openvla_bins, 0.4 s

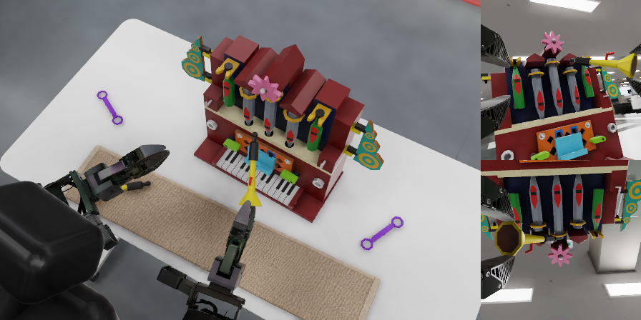R 20 88 1061, 32 -95 5, -15 -10 -98, 44. L -162 -22 1130, 87 -49 7, 6 26 96, 39. Camera 1204, 0 -49 -87

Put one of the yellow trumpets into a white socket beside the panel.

83 128 127 99 154 86 84 163 145 105 130 166 87 90
